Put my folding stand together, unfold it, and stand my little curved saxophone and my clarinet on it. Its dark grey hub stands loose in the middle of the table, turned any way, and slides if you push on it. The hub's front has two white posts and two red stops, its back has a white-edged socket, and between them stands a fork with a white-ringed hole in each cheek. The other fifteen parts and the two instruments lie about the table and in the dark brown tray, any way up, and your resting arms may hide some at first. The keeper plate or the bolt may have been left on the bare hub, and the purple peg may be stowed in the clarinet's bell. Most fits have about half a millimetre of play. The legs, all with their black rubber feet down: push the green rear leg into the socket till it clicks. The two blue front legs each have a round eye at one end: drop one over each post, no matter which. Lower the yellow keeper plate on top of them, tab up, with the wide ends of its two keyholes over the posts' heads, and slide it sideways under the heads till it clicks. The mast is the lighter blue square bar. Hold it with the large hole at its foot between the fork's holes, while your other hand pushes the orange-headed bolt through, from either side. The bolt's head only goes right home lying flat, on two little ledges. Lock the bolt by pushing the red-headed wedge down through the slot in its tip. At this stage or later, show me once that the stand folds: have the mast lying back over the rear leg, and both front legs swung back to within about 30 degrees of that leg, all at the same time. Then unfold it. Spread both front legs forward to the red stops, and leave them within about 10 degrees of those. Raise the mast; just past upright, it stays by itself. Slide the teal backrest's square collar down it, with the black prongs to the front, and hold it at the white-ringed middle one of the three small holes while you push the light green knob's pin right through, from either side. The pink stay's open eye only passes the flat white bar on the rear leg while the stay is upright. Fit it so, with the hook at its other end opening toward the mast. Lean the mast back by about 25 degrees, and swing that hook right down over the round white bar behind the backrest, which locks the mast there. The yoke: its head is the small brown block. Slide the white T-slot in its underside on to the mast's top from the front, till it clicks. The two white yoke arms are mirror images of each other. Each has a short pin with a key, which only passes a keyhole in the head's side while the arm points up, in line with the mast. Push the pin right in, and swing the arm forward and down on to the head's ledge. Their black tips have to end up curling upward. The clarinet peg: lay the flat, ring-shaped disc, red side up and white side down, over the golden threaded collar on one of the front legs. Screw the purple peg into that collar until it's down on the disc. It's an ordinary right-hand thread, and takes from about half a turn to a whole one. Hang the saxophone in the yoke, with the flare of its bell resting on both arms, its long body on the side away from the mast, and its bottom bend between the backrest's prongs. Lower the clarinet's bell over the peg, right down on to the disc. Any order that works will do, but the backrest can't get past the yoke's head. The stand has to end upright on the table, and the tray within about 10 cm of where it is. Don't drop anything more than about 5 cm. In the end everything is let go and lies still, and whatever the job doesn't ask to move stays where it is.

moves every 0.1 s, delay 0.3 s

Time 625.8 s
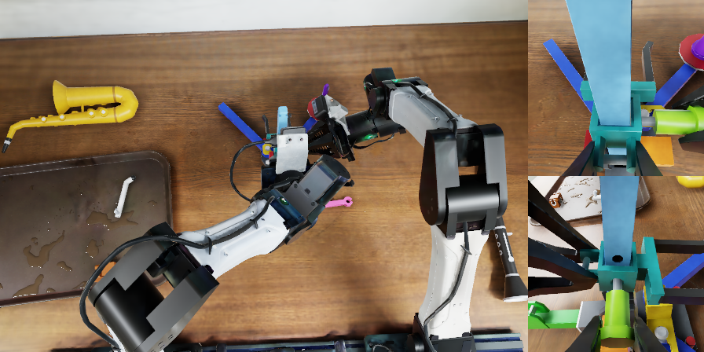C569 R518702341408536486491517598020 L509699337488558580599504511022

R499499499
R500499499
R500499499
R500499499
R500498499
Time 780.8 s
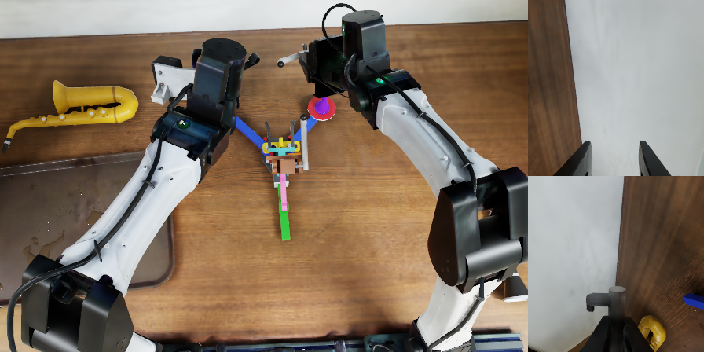C569 R516675378450556566507579439009 L481654365494543590496410543028

R449474505510489508492
R457477503508490507492
R462480502507491506492
R465481502506492506492
R467481501506492506492
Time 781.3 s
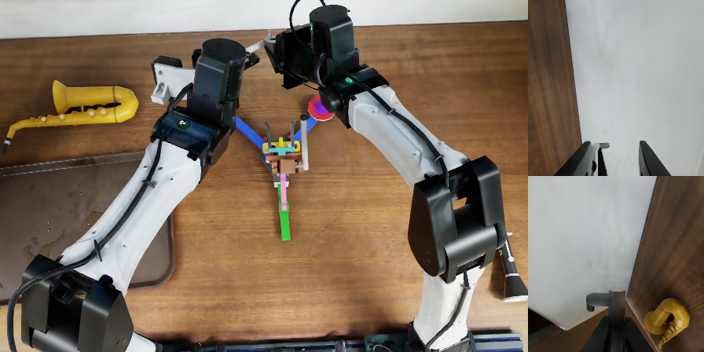C569 R499670381440545566506585448009 L481654365494543590496410543028

R469482499506492505492
R472483499506492505492
R473483499505493504492
R473484499505493504492
R473483498505493504492
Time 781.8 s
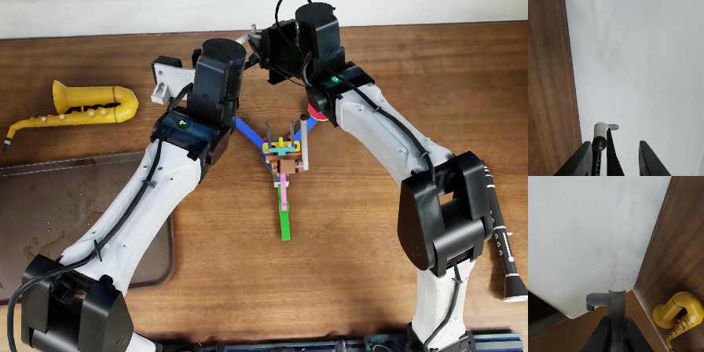C569 R493668382436539566505588452009 L481654365494543590496410543028

R474484498505493504492
R477485498504493504492
R480486498504493503492
R481486497504494503492
R482487497504494503492
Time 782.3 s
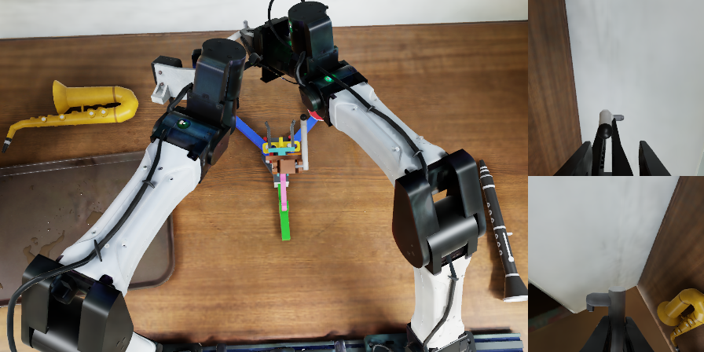C569 R489667383435537566504589455009 L481654365494543590496410543028

R482487497504494503492
R482488497503494503492
R485490497502495502492
R490493498502497501492
R496497499
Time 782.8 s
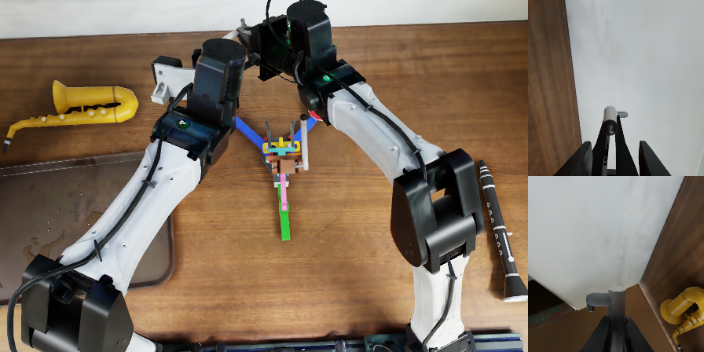C569 R487665383433535565504590456009 L481654365494543590496410543028

hold
hold
hold
hold
hold
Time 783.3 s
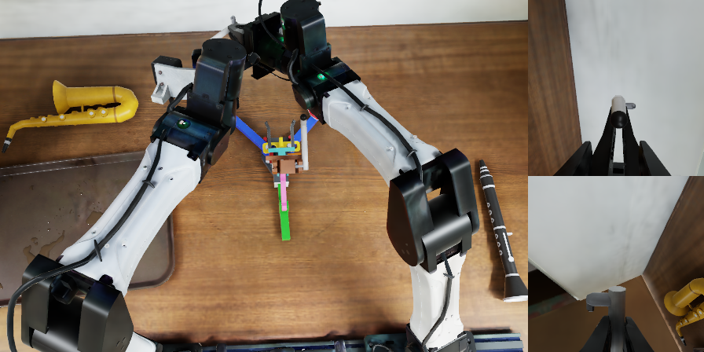C569 R484663382430533564504591458009 L481654365494543590496410543028

hold
L500503506
L499506512
L499509516
L500509518500502499500
L502506518500503499500
L503504517501503499500
L504502512501503499500
L504503510501503499500
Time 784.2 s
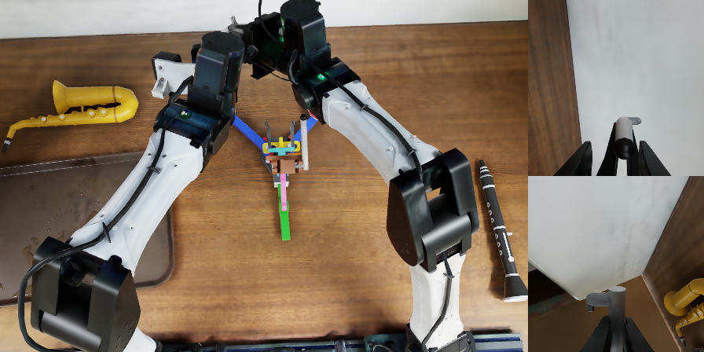C569 R484663382430532564504591458009 L479658370492544589495410544028

L503502510
L503501508
L503501508
L504501508
L504501509
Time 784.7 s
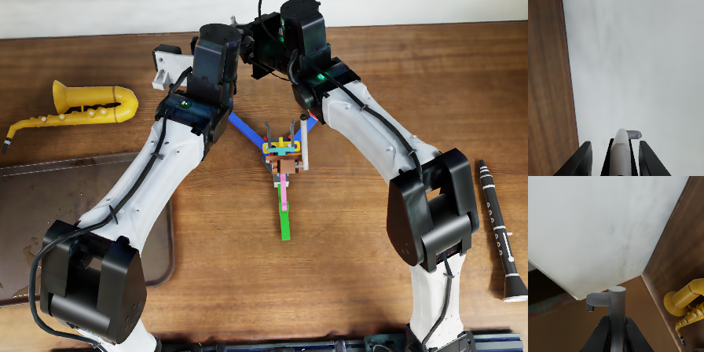C569 R484663382430532564504591458009 L479660375493544589495410544028

L503503509
L503501507
L503500504
L504498502
L504498502
